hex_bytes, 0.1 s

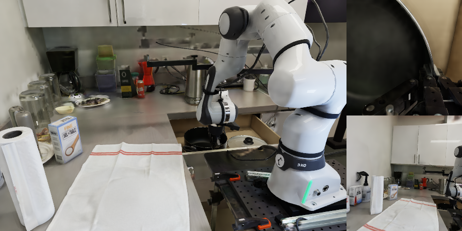R 211 688 1078, -2 100 6, 22 6 -97, 4. Camera 795, 0 41 91, 100 0 0

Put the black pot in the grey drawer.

7FF7F67F6800800800BA1
